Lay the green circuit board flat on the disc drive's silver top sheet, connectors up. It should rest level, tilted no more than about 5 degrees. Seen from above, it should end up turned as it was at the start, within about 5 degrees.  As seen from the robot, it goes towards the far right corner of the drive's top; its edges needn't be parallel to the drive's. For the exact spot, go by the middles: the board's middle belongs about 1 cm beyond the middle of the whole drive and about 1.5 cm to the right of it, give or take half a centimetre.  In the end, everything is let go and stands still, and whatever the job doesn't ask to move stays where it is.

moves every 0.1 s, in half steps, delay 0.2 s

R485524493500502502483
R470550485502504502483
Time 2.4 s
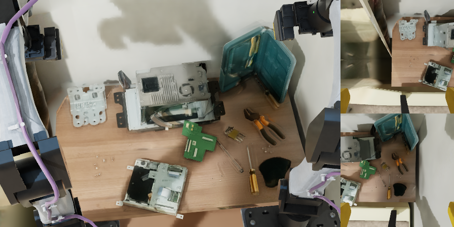C555 R571689434493589545599501513093 L432689416495589546599498515093

R459566481503508503492
R454554484512512503500
R464540496518516502500
R467542501518518502500
R469546503516520501500
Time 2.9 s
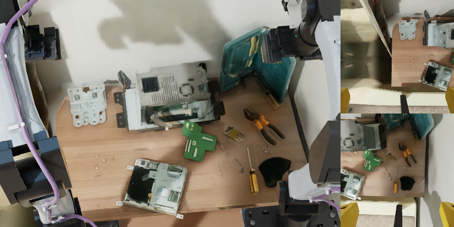C555 R565702429491592539599504514077 L432689416495589546599498515093

R467546503516520503500
R467546503516520503500
R469548503518520504500
R468546505518520504500
R468546507518520504500
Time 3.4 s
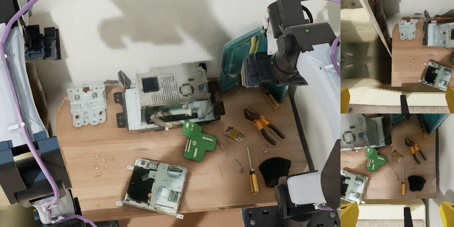C555 R555718425492591540599505509077 L432689416495589546599498515093

R465546509518522504500
R467546509517522506500
R467548509519522506500
R466550513519522506500
R466548513519520506500
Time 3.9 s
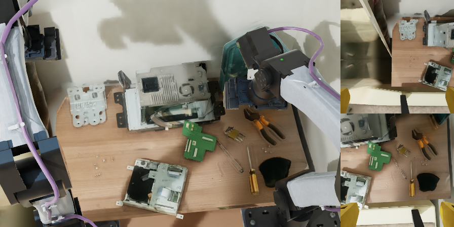C555 R547733421494591541600505504077 L432689416495589546599498515093

R466550517517522508500
R464556517515522507500
R464558517515520507500
R461560518515520507500
R463558520517520508500
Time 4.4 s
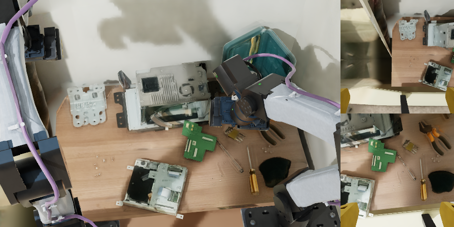C555 R540748419495590543600507498077 L432689416495589546599498515093

R462556522517520508500
R462558522517520508500
R460560526518520510500
R462558524518518510500
R463558529518518510500
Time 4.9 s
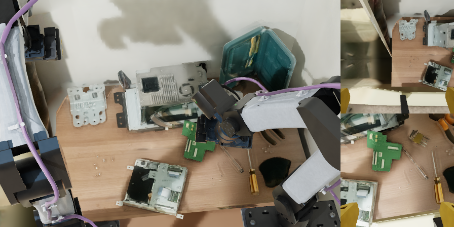C555 R533764418497590544599507492077 L432689416495589546599498515093

R462558533518518510500
R462560533516516510500
R464560535516514510500
R464558541516512510500
R463552545518510510500
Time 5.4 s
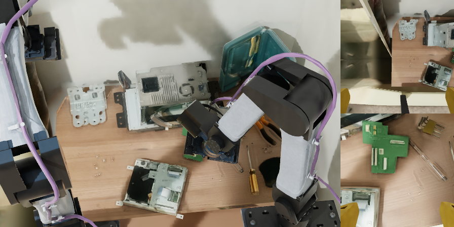C555 R528780419499589545599508486077 L432689416495589546599498515093

R463528545518508510500
R465516548518508510500
R471512547517506508500
R478518542514506503500
R488520536512506501500
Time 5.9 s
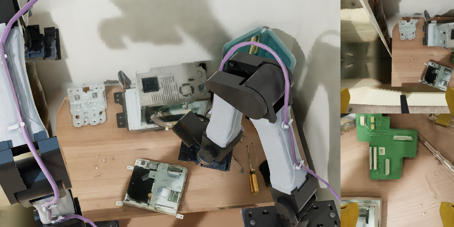C555 R524792422497588547598512484077 L432689416495589546599498515093

R491514533510504500500
R493510531510504500500
R495508532510504500500
R496510530509504498500
R496512528509504498500
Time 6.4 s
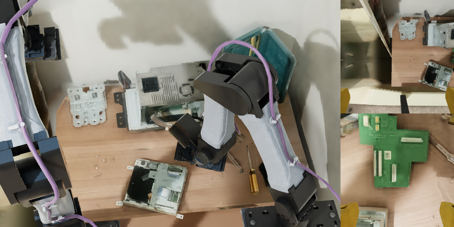C555 R522796424496587548598514484077 L432689416495589546599498515093

R496510526507502497500
R499504522507502497500
R502500521507502497500
R500498518507502497500
R500500516507502497500
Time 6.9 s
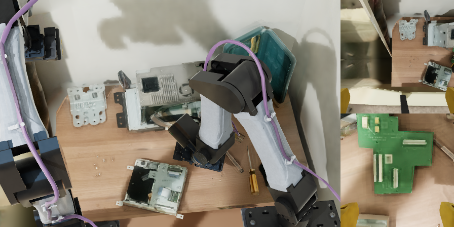C555 R521799426496587549597515483077 L432689416495589546599498515093

R500500516507502495500
R501500515505502495500
R503498515505502495500
R504498509
R507500504
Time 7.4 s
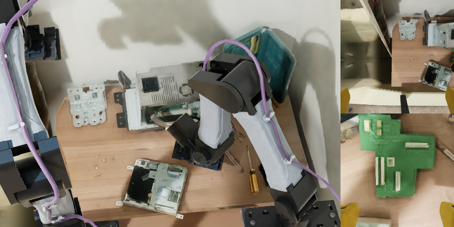C555 R520799427496586550597515483077 L432689416495589546599498515093

R506502501
R502500498
hold
hold
hold
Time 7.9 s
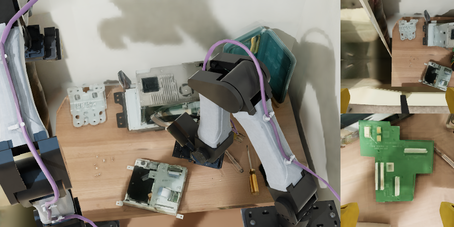C555 R521798429497585552597514482077 L432689416495589546599498515093

R496516507
R493528515
R494536519
R492526517
R490518516
R488514518505498505500
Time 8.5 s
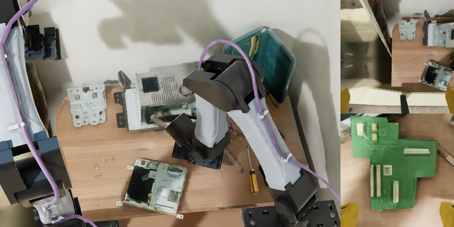C555 R521803430500586551598511481077 L432689416495589546599498515093

R490514516503498505500
R493514515
R493512515
R489508512
R492508508
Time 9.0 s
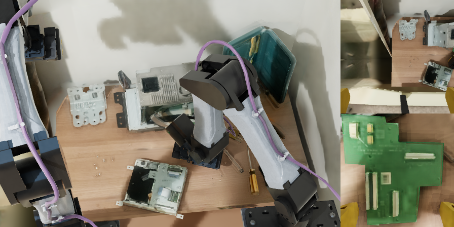C555 R521807433500586551598511481077 L432689416495589546599498515093

R492508507
R493506505
R491504502
R489502502501498506500
R489500502501498506500
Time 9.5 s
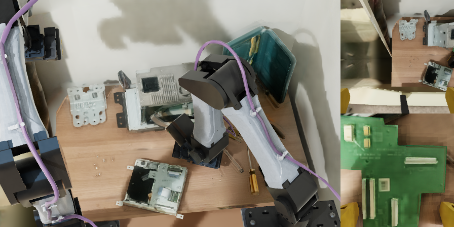C555 R521808434500586552598511481077 L432689416495589546599498515093

R491500502
R491502502
R492502500
R494502499
R497500497
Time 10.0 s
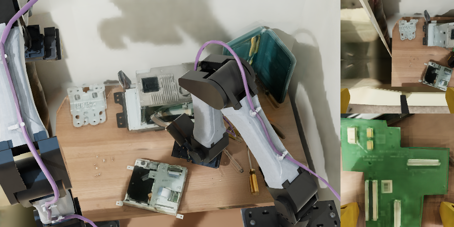C555 R521808434499585552598512482077 L432689416495589546599498515093

R498500498
hold
hold
hold
hold
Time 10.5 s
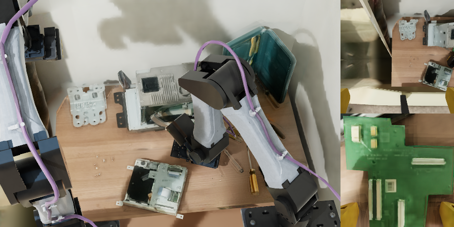C555 R520808434497585552597514482077 L432689416495589546599498515093

R502500498500500498495
R502500498500500498495
R502500498500500498490
R502500498500500498490
R502500498500500498490
R502500498500500498490
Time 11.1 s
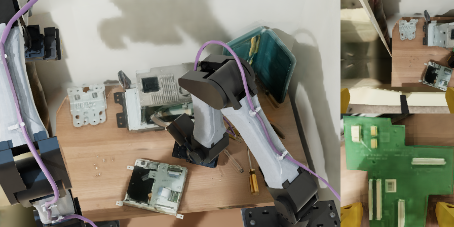C555 R520808434497585552597514482066 L432689416495589546599498515093

R502500498500500498490
R502500498500500498490
R502500498500500498490
R502500498500502498495
R504500499500502498495
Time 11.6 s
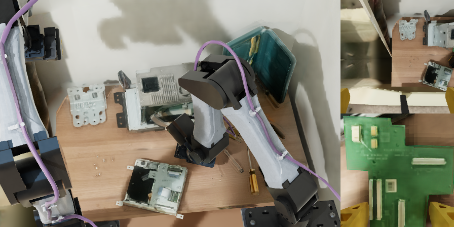C555 R520808434497585552597514482055 L432689416495589546599498515093

R507490495500502498495
R510478492500502500505
R508456481
R503434476
R471416463502502502500
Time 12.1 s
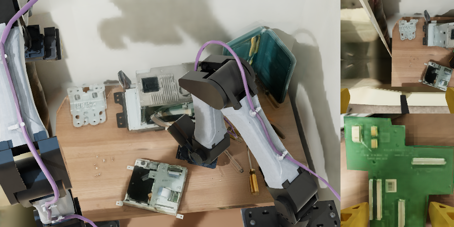C555 R522808433499586551598512482055 L432689416495589546599498515093

R447412443500502502500
R438438429491504494500
R449464425483508486500
R461482436480514481500
R460490438480514481500
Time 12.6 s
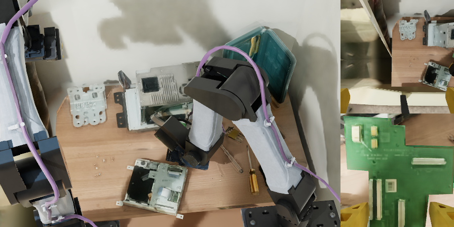C555 R512795424495586551598513487055 L432689416495589546599498515093

R463496437480514479500
R467502437480512479500
R490510451482512480500
R506516454484512480500
R507518457485510482500
